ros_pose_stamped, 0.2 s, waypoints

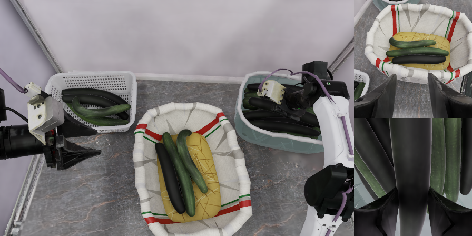R 515 -375 150, 38 14 -91, 88 -35 32, 38. L 280 191 414, 30 -90 -32, -95 -32 2, 44. Camera 70 20 888, 49 -1 -87, 0 -100 1
right_pose: {position: {x: 0.5154, y: -0.3748, z: 0.1501}, orientation: {x: 0.795, y: 0.569, z: 0.203, w: 0.054}}
right_gripper: {position: 0.0376}
left_pose: {position: {x: 0.2802, y: 0.1914, z: 0.4140}, orientation: {x: 0.661, y: -0.470, z: 0.471, w: 0.348}}
left_gripper: {position: 0.0438}

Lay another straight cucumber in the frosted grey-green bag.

right_pose: {position: {x: 0.5312, y: -0.3780, z: 0.0987}, orientation: {x: 0.753, y: 0.619, z: 0.223, w: 0.026}}
right_gripper: {position: 0.0211}
left_pose: {position: {x: 0.2803, y: 0.1912, z: 0.4137}, orientation: {x: 0.663, y: -0.468, z: 0.469, w: 0.350}}
